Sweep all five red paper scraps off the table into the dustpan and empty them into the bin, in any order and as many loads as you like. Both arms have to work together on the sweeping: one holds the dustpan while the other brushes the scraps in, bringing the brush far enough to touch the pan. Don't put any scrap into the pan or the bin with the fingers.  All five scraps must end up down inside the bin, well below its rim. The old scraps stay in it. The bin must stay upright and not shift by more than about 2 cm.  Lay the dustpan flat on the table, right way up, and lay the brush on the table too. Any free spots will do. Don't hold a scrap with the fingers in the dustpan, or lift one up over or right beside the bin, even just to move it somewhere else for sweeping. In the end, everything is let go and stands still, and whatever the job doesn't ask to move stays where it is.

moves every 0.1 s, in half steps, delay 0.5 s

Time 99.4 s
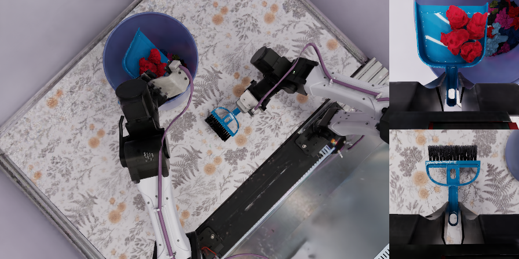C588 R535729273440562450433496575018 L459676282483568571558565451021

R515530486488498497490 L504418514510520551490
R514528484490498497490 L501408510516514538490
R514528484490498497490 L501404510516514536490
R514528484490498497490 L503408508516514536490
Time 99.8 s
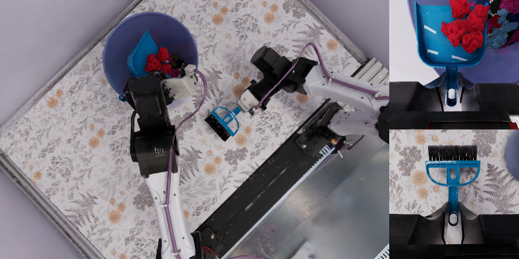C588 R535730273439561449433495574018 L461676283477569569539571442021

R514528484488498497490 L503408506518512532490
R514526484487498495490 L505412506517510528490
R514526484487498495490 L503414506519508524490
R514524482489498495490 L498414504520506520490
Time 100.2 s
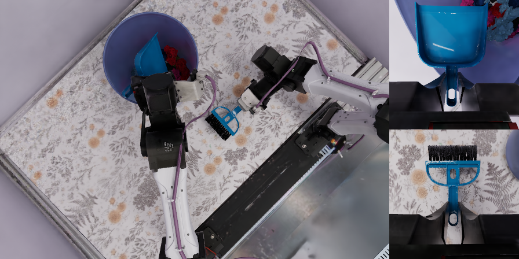C588 R535731273439560449433495574018 L462677285472569567521572434021

R514524482489500495490 L496416502522504516490
R512520485491500495490 L494418503524502514490
R507512491494500497490 L496418502525500511490
R502504496 L496418502525500509490
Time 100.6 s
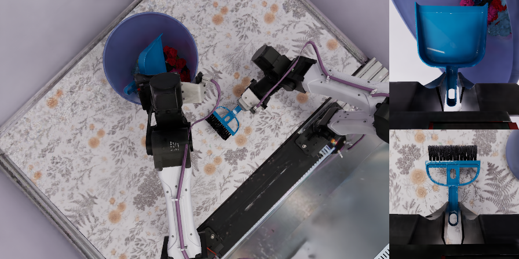C588 R535732274439560448433495574018 L464676285469568566509571430021

R500500500 L496418500525500509490
L498420500523500508490
L498434500521500506490
L498460502512500503490
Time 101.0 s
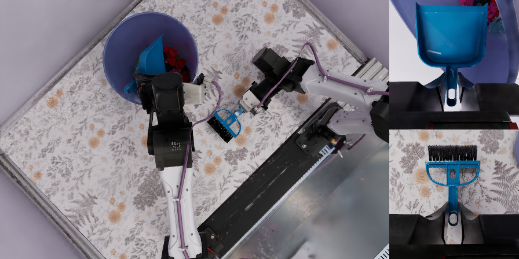C588 R537734272440559446432499574018 L464676286468568566505571429021

L499486506
L499506506
L499510506
L499510506
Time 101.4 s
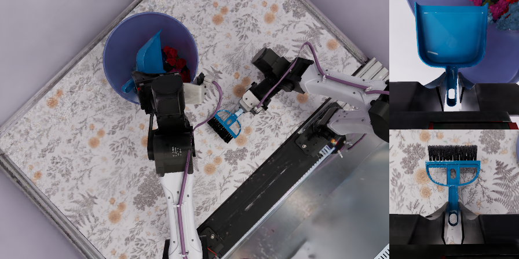C588 R537734271440558445432500574018 L463669285466562570503575434021

L499510506
L501516506
L501522506
L500526504494500499490
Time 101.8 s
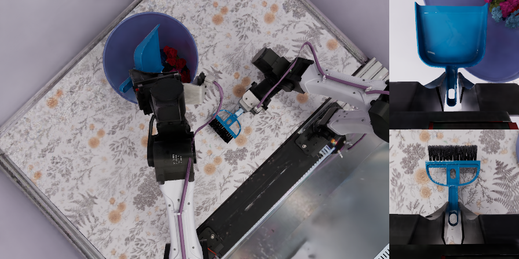C588 R537734272440558445432500574018 L463664285466558573502579438021

L500524504494500499490
L500516502
L500510498
L500508498
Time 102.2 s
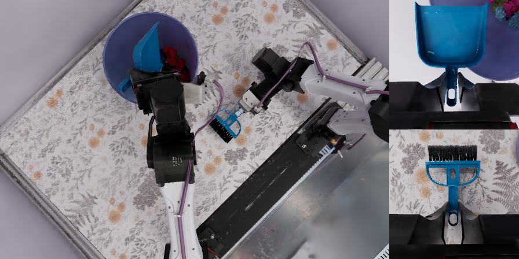C588 R537734272440558445432500574018 L463662285465557575501580440021

L502506496
L502504498
L502504498
L500504498
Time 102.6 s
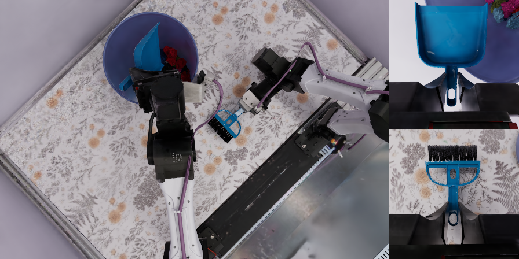C588 R537734272440558445432500574018 L463664286466558574502579438021

hold
hold
hold
L495492492502500498490
L488484485504500496490
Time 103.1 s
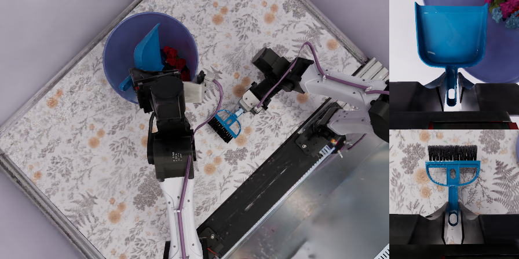C588 R537734272440558445432500574018 L463665286466559573502578438021

R500500500 L478462468509498491490
R498500500 L468440451513498487490
R498498500 L466434447515496488490
L465412435521496486490
L468396431525498485490
L477402436523500485490
L470404429522498483490
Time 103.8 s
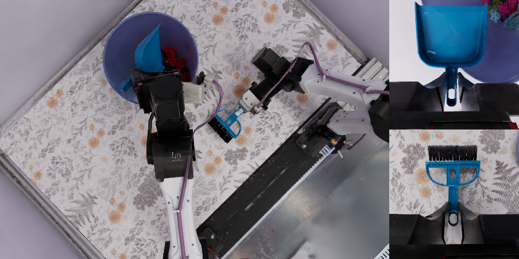C588 R537734272440558445432500574018 L463666286467560573502578437021

L470406425524498483490
R498498500 L473410422524498481490
R498496500 L468416413524496481490
L468424409524496479490
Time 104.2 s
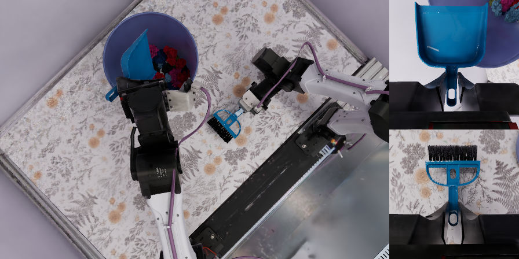C588 R537734272440558445432500574018 L456660279469559574508579440021

L468436407522496478490
R498496502 L466460407517496476490
R498496502 L468484409513496474490
R498496502 L473500420509498475490
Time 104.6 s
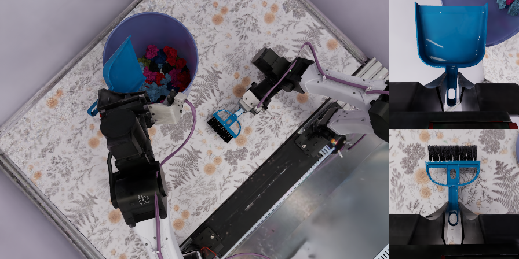C588 R537734272440558445432500574018 L450652271471557577516582445021

R496496502 L476512426507498473490
R498496502 L476516430507498473490
R498496502 L481522434507498473490
R498496502 L483530435507498473490
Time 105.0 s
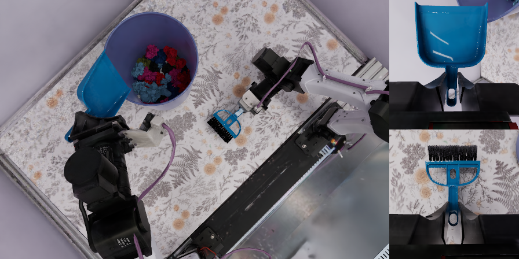C588 R537734272440558445432500574018 L441645258471553580526585453021

R496498502 L487536439507498471490
L488540441505498471490
L486546449505498471490
R500502500 L489554455505498471490
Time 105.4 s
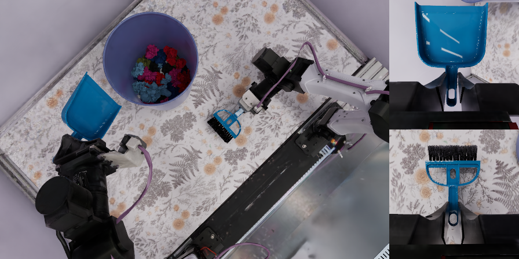C588 R537734271440558445433500574018 L434649247473556578538581455021

L495562458503498470490
R502504500 L503534474506500477490
R502504500 L504530481508500479490
R502504500498500500490 L507540487506502477490
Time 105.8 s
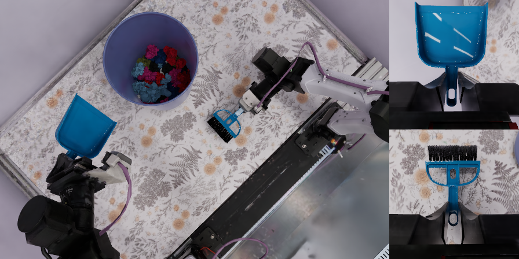C588 R536734272440558445433499574018 L428658237477561576550574456021

R502506500 L504568485503500470490
R502506498 L503548488504500477490
R502506496 L504554498503500475490
R502508498 L505564508501500474490
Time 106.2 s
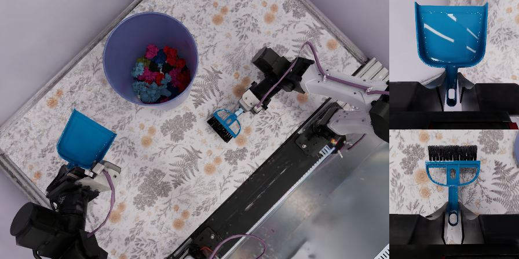C588 R536734272440558445433499574018 L424670231483566573561565455021

R502508498 L503586510499500468490
R502508498 L501572508499500472490
R502510496 L505572511499498472490
R502510496 L510568517501498474490
